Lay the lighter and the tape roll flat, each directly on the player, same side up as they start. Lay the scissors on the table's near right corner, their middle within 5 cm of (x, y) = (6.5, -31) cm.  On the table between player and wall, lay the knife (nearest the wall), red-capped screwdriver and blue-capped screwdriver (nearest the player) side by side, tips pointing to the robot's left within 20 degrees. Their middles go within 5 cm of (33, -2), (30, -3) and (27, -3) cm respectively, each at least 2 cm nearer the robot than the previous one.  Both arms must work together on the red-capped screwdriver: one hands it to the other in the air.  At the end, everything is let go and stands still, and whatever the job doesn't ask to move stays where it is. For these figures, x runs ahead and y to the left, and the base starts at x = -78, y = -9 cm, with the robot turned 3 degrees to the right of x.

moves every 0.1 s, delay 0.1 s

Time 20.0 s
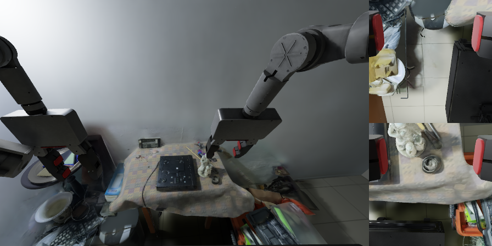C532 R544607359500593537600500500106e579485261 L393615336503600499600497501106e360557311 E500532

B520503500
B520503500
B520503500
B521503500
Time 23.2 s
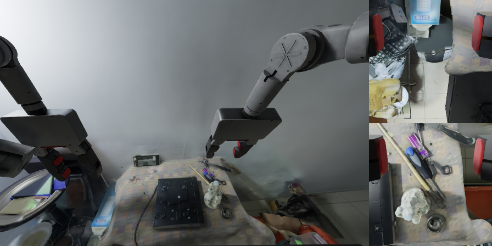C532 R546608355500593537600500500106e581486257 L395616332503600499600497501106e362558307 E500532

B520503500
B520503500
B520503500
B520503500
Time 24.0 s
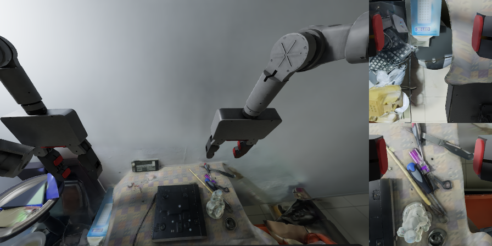C532 R546606357499593537600500502106e582483259 L394613331503600499600497503106e362555306 E500532

B521503500
B521503500
B520503500
B520503500
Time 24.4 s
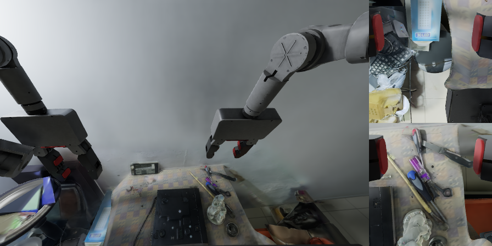C532 R548602355499593537600500502106e584480257 L397610329503600499600497503106e364552304 E500532

B520503500
B520503500
B520503500
B515503500
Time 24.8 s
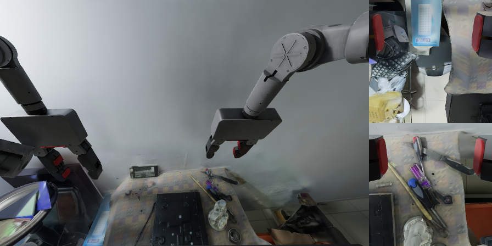C533 R546608355500593537600500501106e582486256 L395616331503600499600497502106e362558305 E500532

B510502500
B506502500
hold
hold
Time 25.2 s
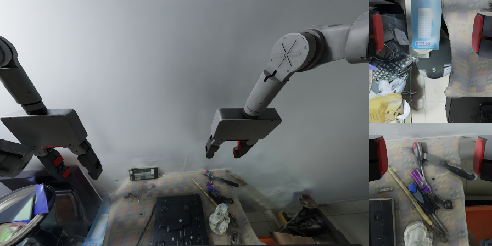C533 R545607356500593537600500500106e580485257 L393615333503600499600497501106e361557308 E500534

hold
E500601
E500601
E500554
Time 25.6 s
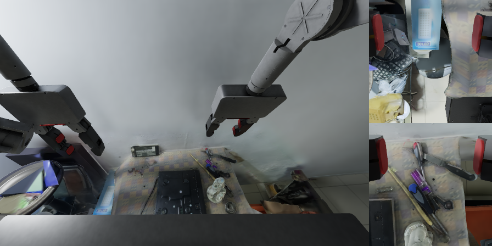C541 R546605357500593537600500500106e581483258 L395613334503600499600497501106e362555309 E500543

E500511
hold
hold
R499503498499498500500e502500504
R497513494495494499500e504503515
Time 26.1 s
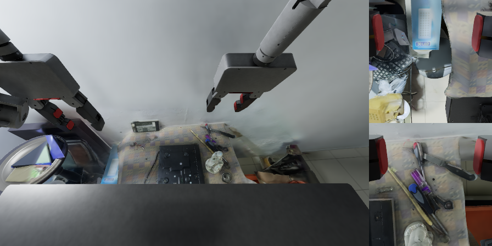C552 R546600352500593537600500501106e581478256 L394607329503600499600497501106e361549304 E500552

R494526489491490497500e504508531
R492536484487486496500e504514543
R492544478484483496500e505521551
R493548475482482497500e506528555
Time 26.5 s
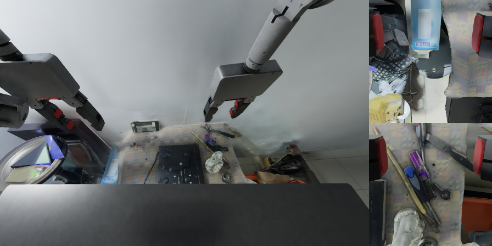C552 R543612347499597523598497518106e582482268 L394607329503600499600497501106e361549304 E500552

R496548473482483498500e507534555
R499547472482484500500e507537550
R501543472483486501500e506538544
R502537474486489501500e506536536
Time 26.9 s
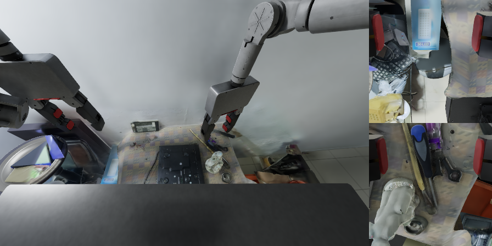C552 R542634334499600494590504544106e585498291 L394607329503600499600497501106e361549304 E500552

R503528480489492501500e505529525
R502517487493495501500e502518515
R501506495498498500500e501506505
hold
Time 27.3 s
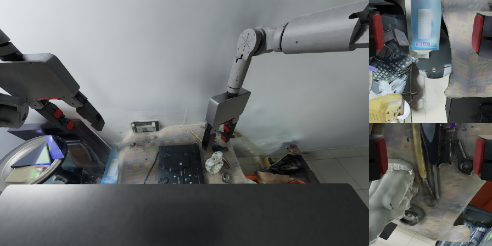C552 R542642328498598483586510551106e586507299 L394607329503600499600497501106e361549304 E500552

hold
hold
hold
R500500500499500500495
R500501500499500500495
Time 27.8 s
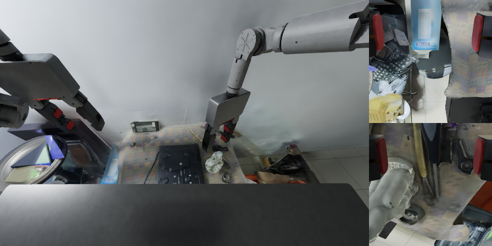C552 R542642328499599483585510551096e586507299 L394607329503600499600497501106e361549304 E500552

R500502499500500500495
R501503498500500500495
R501503499500500500495
R500503499500500500495
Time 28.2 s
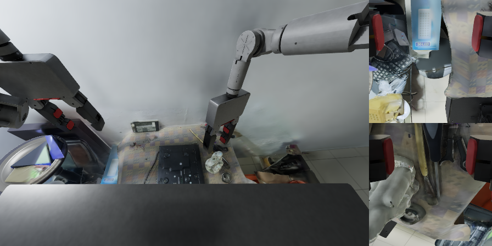C552 R542643327498598482585511551074e586507300 L394607329503600499600497501106e361549304 E500552

R501504499500500500495
R501503499500500500495
R500505500499500500495
R500507501499500500495
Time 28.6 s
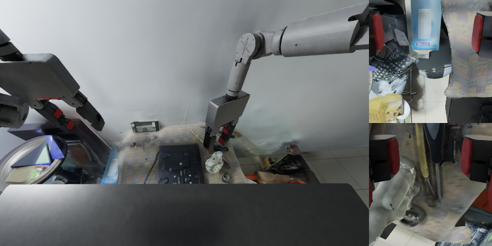C552 R542644327498598482585511551055e587508300 L394607329503600499600497501106e361549304 E500552

R500506500500500500495
R500505500500500500495
R500505500
R500505500500500500495
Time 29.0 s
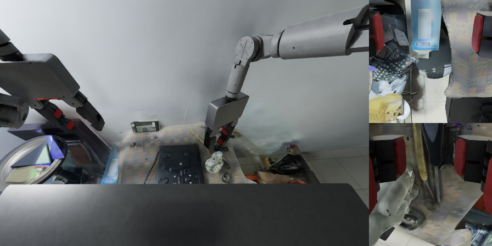C552 R542646327498598482585511551068e586508300 L394607329503600499600497501106e361549304 E500552

R500504500500500500495
R500504500500500500495
R500504501500500500495
R501504501499500500496
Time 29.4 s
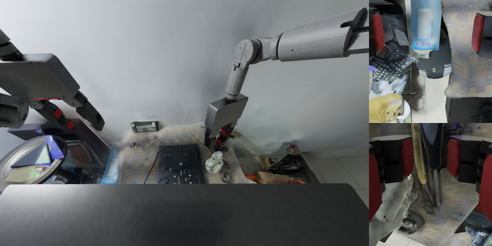C552 R542648327498599483585511551058e586509301 L394607329503600499600497501106e361549304 E500552

R501504500499500500495
R500503500500500500505
R500502500500500500495
R500502500
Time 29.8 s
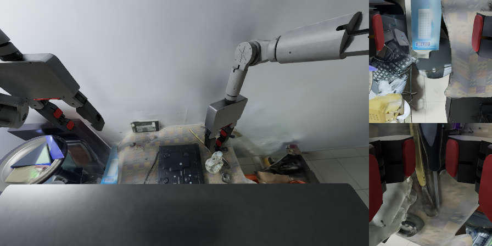C552 R542650327498598482585511551040e586510301 L394607329503600499600497501106e361549304 E500552

hold
R500502500500500500506
R500503500
R500501501500500500495
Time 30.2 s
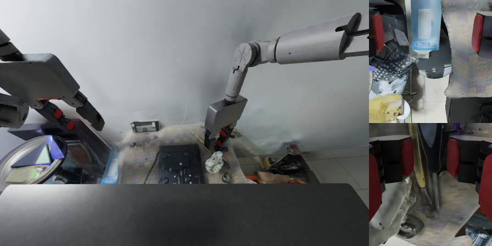C552 R542650327498598483585511551045e586510301 L394607329503600499600497501106e361549304 E500552

R500500501500500500495
hold
hold
hold
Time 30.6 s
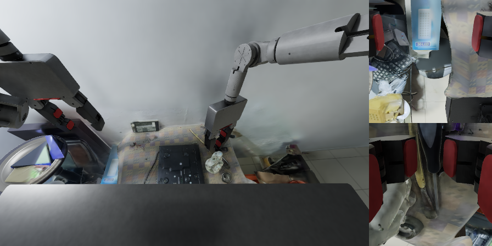C552 R542651327498598483585511551043e586510302 L394607329503600499600497501106e361549304 E500552

R500500500500500500495
R500501500500500500495
R500502500
hold
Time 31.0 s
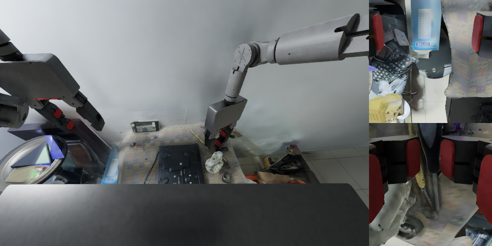C552 R542651327498598483585511551030e586511302 L394607329503600499600497501106e361549304 E500552

R500501500
R500502499
hold
R500501500500500500495
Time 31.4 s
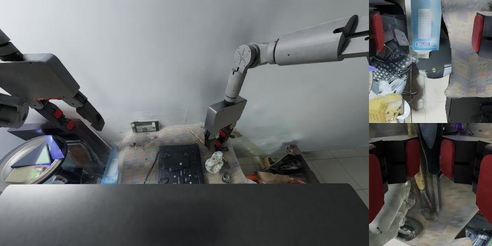C552 R542651327498598483585511551034e586511302 L394607329503600499600497501106e361549304 E500552

R500500501500500500495
R501500501500500500495
R501501500500500500495
R501500502500501500496
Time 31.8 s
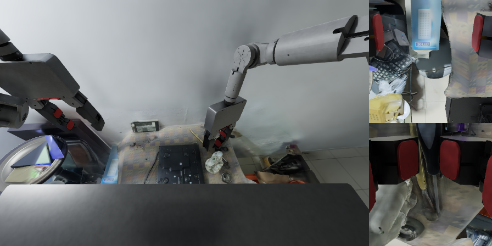C552 R542652327498598483585511551008e586511302 L394607329503600499600497501106e361549304 E500552

R500498499500500500495
R500500500500500500496
hold
hold
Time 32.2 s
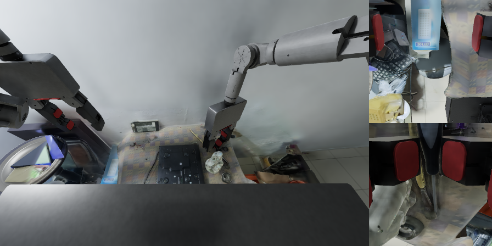C552 R542652327498598482585511551003e586511302 L394607329503600499600497501106e361549304 E500552

R500500500500500500508
hold
R501500500500500500490
R501500501
R500500501
hold
R501494500
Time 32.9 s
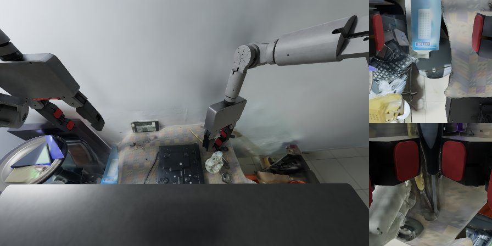C552 R542651327498598482585511551003e586511302 L394607329503600499600497501106e361549304 E500552

R501488501
R500486501
R500487502
R499488504502501500498
R499488506503502500498
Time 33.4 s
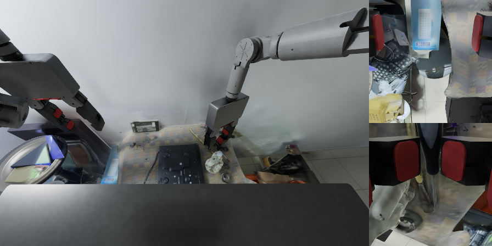C552 R543646328499599484585510551003e587508300 L394607329503600499600497501106e361549304 E500552

R499487507503503500498
R499487507503503500498
R499487507503503500498
R499487507503503500498
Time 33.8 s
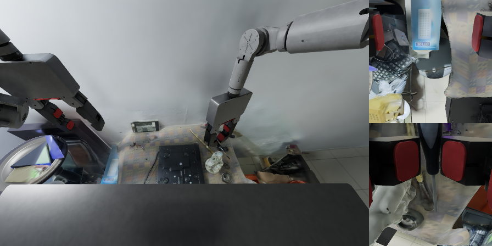C552 R543641331498599488588508548003e587504297 L394607329503600499600497501106e361549304 E500552

R499488507503502500498
R499492504
R498493506502502500498
R498491509503504500498
